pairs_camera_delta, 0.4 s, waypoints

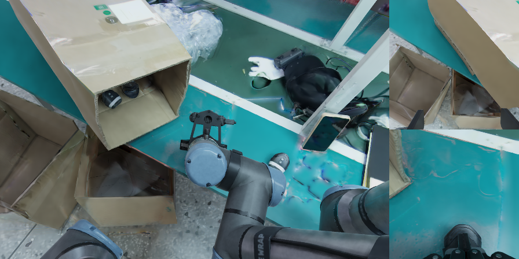R 25 42 775, 2 -8 100, 99 12 -1, 2. L -406 -96 395, -10 -2 99, 99 -4 10, 88. Camera 756, 4 -46 -88

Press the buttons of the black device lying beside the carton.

R: position x=+0 y=+0 z=+3 grip=+1 | L: grip=+1
